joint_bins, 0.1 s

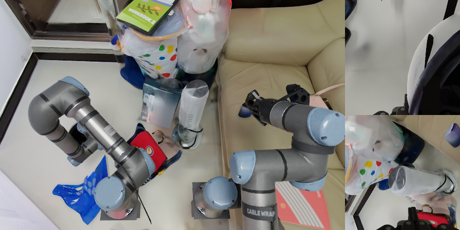R joints -88 -33 -122 -73 101 59, 253 -284 871, 65 21 -73, -56 -52 -65, 0. L joints -42 -157 -119 15 78 231, 467 443 135, 26 -3 -97, 8 100 -1, 8. Camera -139 -8 1492, 49 -2 -87, -1 -100 2

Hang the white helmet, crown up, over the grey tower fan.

128 128 128 128 128 128 0 128 128 128 128 128 128 0
